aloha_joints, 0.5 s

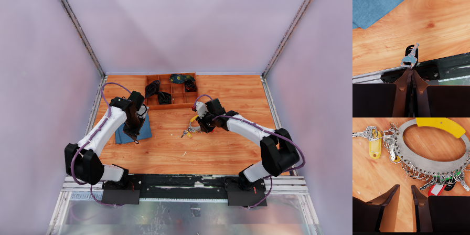R joints 30 87 52 -23 -11 -17, 283 -110 72, 35 44 -83, 77 -64 -1, 18. L joints -19 78 68 -75 -1 -2, 187 237 149, 6 -2 -100, -30 -95 0, 2. Camera -167 19 944, 51 2 -86, 1 -100 -1
[-0.339, 1.361, 1.179, -1.314, -0.010, -0.033, 0.02, 0.531, 1.512, 0.911, -0.396, -0.189, -0.291, 0.20]

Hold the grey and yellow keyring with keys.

[-0.339, 1.361, 1.179, -1.314, -0.010, -0.033, 0.00, 0.434, 1.632, 1.020, -0.458, -0.391, -0.582, 0.38]
